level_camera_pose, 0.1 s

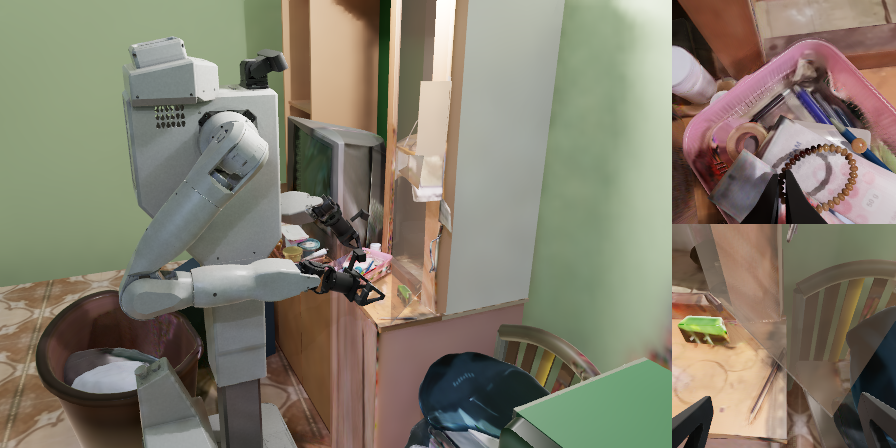R 110 764 1537, 86 38 34, 37 0 -93, 89. L 79 792 1924, 59 79 17, 25 3 -97, 4. Camera 888, 0 34 94, 100 0 0
R528691634586538534537500407089 L520698731559579517525503403004

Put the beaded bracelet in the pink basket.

L521700731558580517524503403000
